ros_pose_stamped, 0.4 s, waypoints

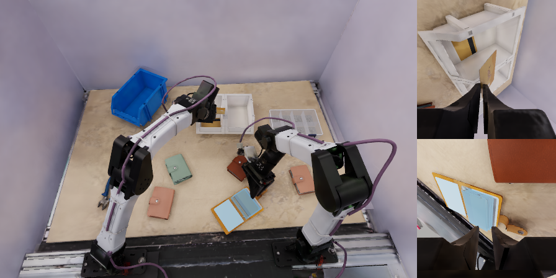R 197 -168 44, -28 43 -86, 43 -74 -51, 21. L 498 -35 127, 61 -8 -79, 78 -12 61, 3. Camera -90 3 864, 54 -2 -84, -5 -100 -1
right_pose: {position: {x: 0.1967, y: -0.1681, z: 0.0444}, orientation: {x: -0.930, y: -0.253, z: 0.081, w: 0.253}}
right_gripper: {position: 0.0212}
left_pose: {position: {x: 0.4979, y: -0.0350, z: 0.1268}, orientation: {x: 0.716, y: 0.619, z: 0.213, w: 0.242}}
left_gripper: {position: 0.0029}

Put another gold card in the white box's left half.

right_gripper: {position: 0.0219}
left_pose: {position: {x: 0.5168, y: -0.0279, z: 0.1264}, orientation: {x: 0.701, y: 0.632, z: 0.224, w: 0.242}}
left_gripper: {position: 0.0000}
